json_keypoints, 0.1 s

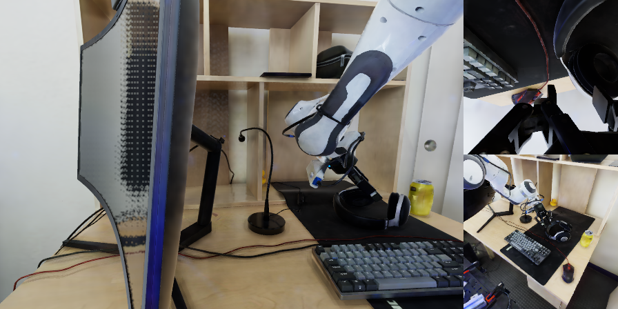R 663 -126 123, -20 -69 -70, 91 -40 13, 44. Camera 126 383 343, 97 -15 -17, -16 -99 0
{"arm": {"points": [686.5, -43.4, 206.6, 633.5, -113.0, 118.5, 691.6, -138.6, 127.0]}}

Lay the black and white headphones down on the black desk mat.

{"arm": {"points": [686.8, -40.0, 206.1, 632.6, -109.6, 118.5, 691.1, -135.7, 126.9]}}
